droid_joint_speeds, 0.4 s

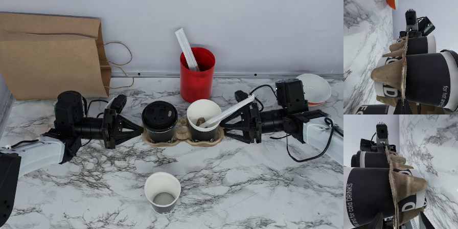R joints 15 135 100 -11 -75 46, 466 -111 130, -6 98 -19, -1 -19 -98, 40. L joints -14 131 80 33 74 -74, 453 115 132, 2 -100 -9, 1 -9 100, 3. Camera 2 0 864, 57 3 -82, 3 -100 -2

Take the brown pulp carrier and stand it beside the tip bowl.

[0.01, 0.02, 0.07, -0.07, 0.01, 0.00, 0.78, 0.00, 0.00, 0.00, 0.00, 0.00, 0.00, 0.98]
